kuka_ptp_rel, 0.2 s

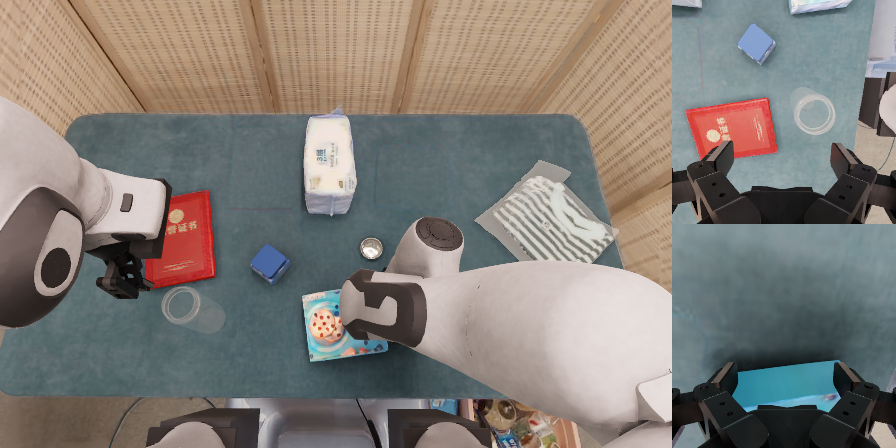R joints 15 2 4 -165 25 155 34, 275 -138 33, -22 11 -97, -97 -14 20, 85. L joints 0 -42 1 -154 0 112 45, 326 249 309, 0 -1 -100, -100 -1 0, 85. Camera 157 -23 868, 36 -1 -93, 0 -100 1

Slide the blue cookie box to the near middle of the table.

R: PTP_REL {A1 0.79, A2 0.25, A3 0.82, A4 0.39, A5 0.53, A6 0.05, A7 1.11}
